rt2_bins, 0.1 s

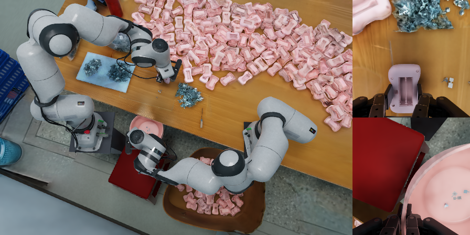R -95 162 -106, 0 0 -100, 100 6 0, 9. L 294 80 34, 1 0 -100, -96 29 -1, 42. Camera -248 -21 1293, 24 1 -97, 5 -100 0

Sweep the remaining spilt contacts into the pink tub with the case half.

0 128 128 128 128 128 128 255 128 128 128 128 128 128 251
